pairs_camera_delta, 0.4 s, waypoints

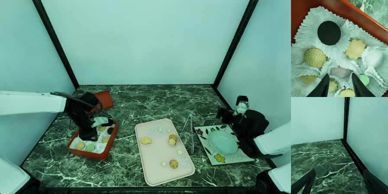R 440 61 628, 24 -51 83, 97 17 -18, 94. L -258 195 608, 13 73 67, 35 60 -72, 48. Camera 580, -1 -76 -65

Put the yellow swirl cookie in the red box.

R: position x=+0 y=+0 z=+0 rotation rx=+0.1 ry=+0.0 rz=+0.0 | L: position x=+1 y=-11 z=-8 rotation rx=+0.0 ry=-0.4 rz=+0.3 grip=-4
